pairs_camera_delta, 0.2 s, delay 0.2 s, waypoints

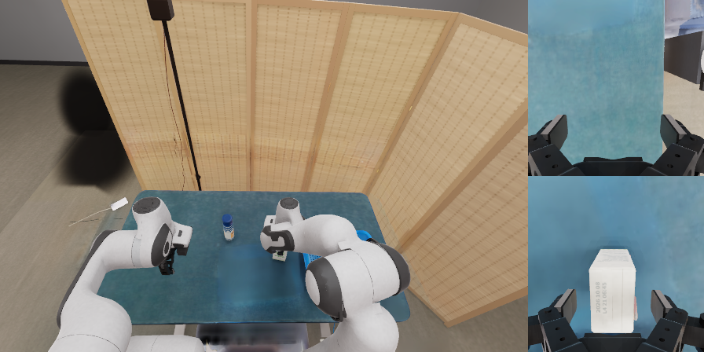R 82 328 1141, -3 70 72, 20 -70 69, 70. L -323 304 882, -3 69 72, -4 72 -70, 85. Camera 1155, 3 -69 -72

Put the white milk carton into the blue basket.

R: position x=-1 y=+20 z=+18 rotation rx=+0.0 ry=+0.0 rz=+0.3 grip=-40 | L: position x=-1 y=+1 z=+0
